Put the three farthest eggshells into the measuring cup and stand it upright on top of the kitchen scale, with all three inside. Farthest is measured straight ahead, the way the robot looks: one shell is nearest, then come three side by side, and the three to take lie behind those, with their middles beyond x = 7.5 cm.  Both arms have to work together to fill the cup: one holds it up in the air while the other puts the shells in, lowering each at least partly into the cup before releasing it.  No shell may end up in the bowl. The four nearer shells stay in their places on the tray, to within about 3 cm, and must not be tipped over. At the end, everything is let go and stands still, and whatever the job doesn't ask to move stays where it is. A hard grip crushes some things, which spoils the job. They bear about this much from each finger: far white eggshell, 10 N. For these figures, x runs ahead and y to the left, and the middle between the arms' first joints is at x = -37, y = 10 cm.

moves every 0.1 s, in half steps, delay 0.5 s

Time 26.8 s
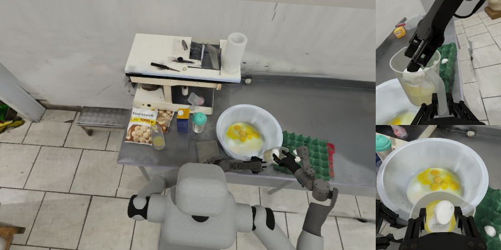C561 R622749353471550582594500534048e617740227 L607760341596526512503533406015e470769320

R537438457502506500500
R558436449502512500500
R595478473504526501500
R618520499508534501500
R621550515509534503500
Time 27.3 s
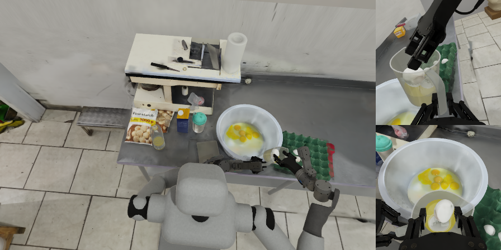C561 R623746351470550581594500534048e617739226 L607760341596526512503533406015e470769320

R616560522507534503500
R605576530501532504500
R594584536499530504500
R573596546494524503500
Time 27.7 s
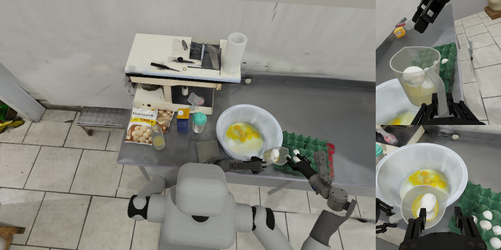C561 R637739344481548586597499523048e615739224 L607760341596526512503533406015e470769320

R560604550491522504500
R544610555487518504500e519530558
R535612557484516503500e518530564
R528608562475514507500
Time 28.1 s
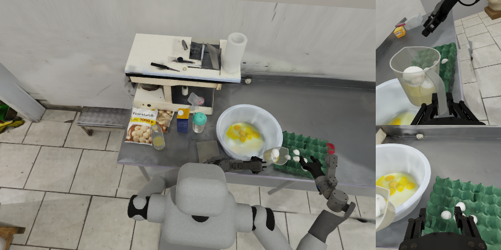C561 R658750348500545589600499501048e614744227 L607760341596526512503533406015e470769320

R528604564465510508500
R525576560459506509500
R522558553453504511500
R518530542463502509500
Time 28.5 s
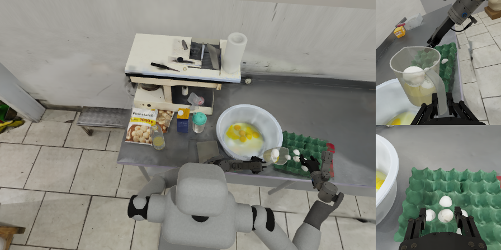C561 R672771358514551585599500484048e617749236 L607760341596526512503533406015e470769320

R516512532472500505500
R507504517487500504500
R507496507
hold
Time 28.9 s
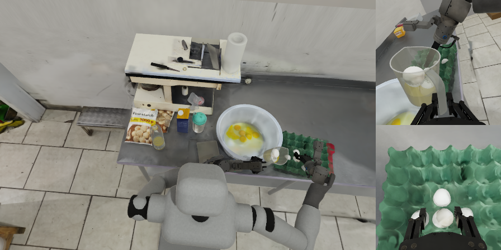C561 R677794370516574566597500476048e628748255 L607760341596526512503533406015e470769320

hold
hold
hold
R503520508492500501500
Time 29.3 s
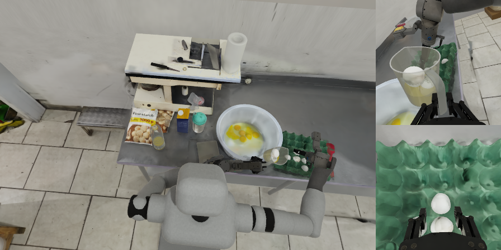C561 R679797375513584553597500476048e634741269 L607760341596526512503533406015e470769320

R505538515486500502500
R505542515484500503500
R502538512485500505500
R499532506489500504500
R501524504494502501500
R500514502498502500495
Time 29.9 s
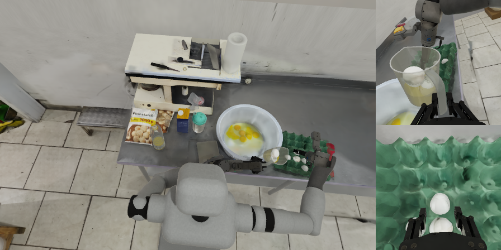C561 R680800376513586550597500476048e634740272 L607760341596526512503533406015e470769320

R500506500500500500495e504490501
R500500500500500500495e506488499
R504500497498500498495
R500500500500500500495
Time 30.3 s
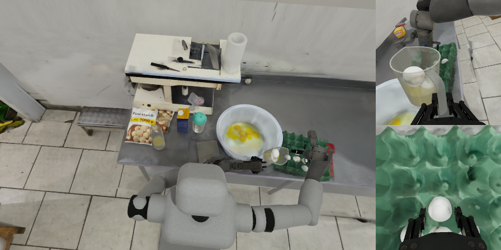C561 R681807377510590541597500476048e634739281 L607760341596526512503533406015e470769320

R502500500500500500495
R500502500500500500495
R500500500500500500495
R500500500500500500495
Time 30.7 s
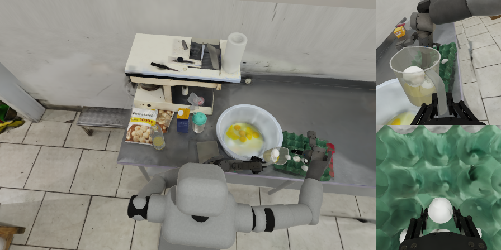C561 R680809377510591541597500475042e635738281 L607760341596526512503533406015e470769320

R500500500500500500495
R500474502509500496508
R500448502519500494500
R497418484533494492500
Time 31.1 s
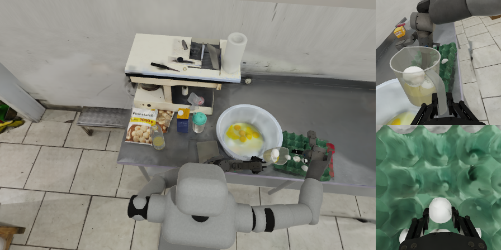C561 R681809377510591541597500475037e635738281 L607760341596526512503533406015e470769320

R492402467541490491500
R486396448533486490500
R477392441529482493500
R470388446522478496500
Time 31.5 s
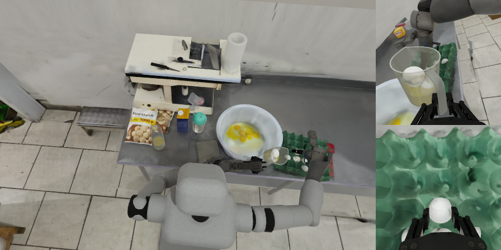C561 R680805378511588545597500475037e635738277 L607760341596526512503533406015e470769320

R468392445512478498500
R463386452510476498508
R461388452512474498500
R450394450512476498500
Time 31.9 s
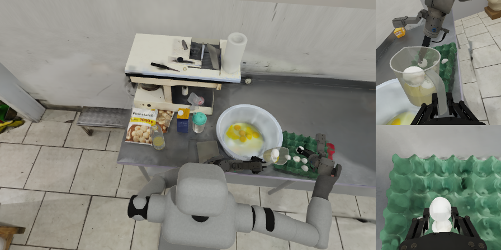C561 R678784373511573568599501484036e635736257 L607760341596526512503533406015e470769320

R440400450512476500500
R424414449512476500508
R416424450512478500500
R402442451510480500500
